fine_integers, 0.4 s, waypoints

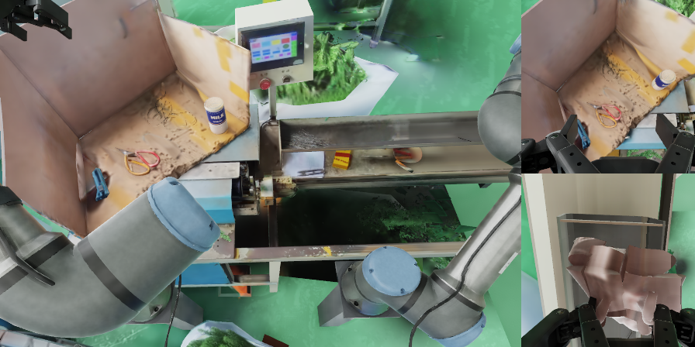R 541 -971 68, -1 0 -100, -100 1 1, 48. L 390 396 511, 48 -3 -87, -1 -100 2, 87. Camera -175 -26 860, 53 0 -85, -2 -100 -2
54144,-97142,6809,22118,-22253,-137,4845,38977,39569,51057,30170,-99,7781,8697

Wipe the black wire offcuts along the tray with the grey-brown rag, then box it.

54904,-90543,13638,21684,-21747,1076,1090,38972,39564,51060,30170,-98,7782,8760
